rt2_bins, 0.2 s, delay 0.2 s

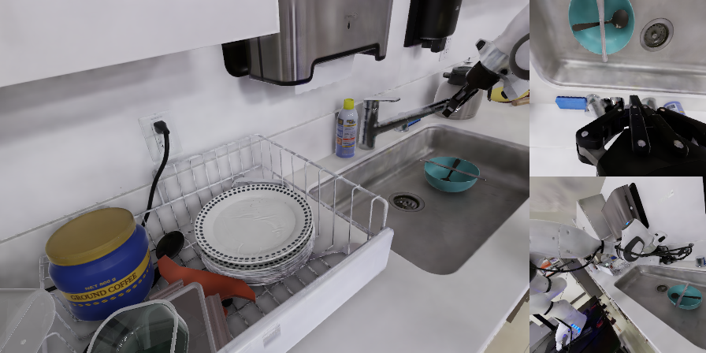R 673 -339 148, 47 1 -88, -4 100 -1, 1. Camera 294 617 519, 70 -47 -54, -60 -80 -9

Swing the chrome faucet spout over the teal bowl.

0 128 128 128 128 128 128 252
